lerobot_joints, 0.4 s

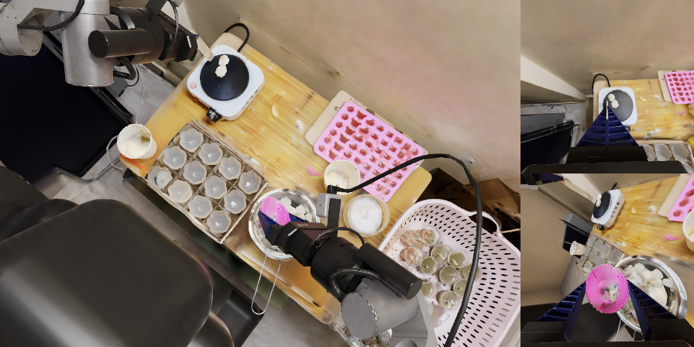R joints -17 -73 23 -132 -100 49 -79, 265 -80 156, 14 79 -60, 49 -58 -65, 74. L joints -53 91 -41 -130 58 65 24, 449 270 226, 66 -3 -75, -2 -100 2, 2. Camera 194 -99 935, 15 12 -98, 61 -79 0
{"right_j1.pos": -17.5, "right_j2.pos": -73.3, "right_j3.pos": 22.6, "right_j4.pos": -131.9, "right_j5.pos": -100.4, "right_j6.pos": 48.6, "right_j7.pos": -78.8, "right_grip.pos": 72, "left_j1.pos": -52.8, "left_j2.pos": 90.8, "left_j3.pos": -40.8, "left_j4.pos": -130.4, "left_j5.pos": 58.0, "left_j6.pos": 65.4, "left_j7.pos": 24.4, "left_grip.pos": 2}

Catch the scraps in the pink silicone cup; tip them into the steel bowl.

{"right_j1.pos": -29.2, "right_j2.pos": -65.2, "right_j3.pos": 29.3, "right_j4.pos": -127.6, "right_j5.pos": -91.7, "right_j6.pos": 52.8, "right_j7.pos": -82.2, "right_grip.pos": 65, "left_j1.pos": -52.8, "left_j2.pos": 90.8, "left_j3.pos": -40.8, "left_j4.pos": -130.4, "left_j5.pos": 58.0, "left_j6.pos": 65.4, "left_j7.pos": 24.4, "left_grip.pos": 0}
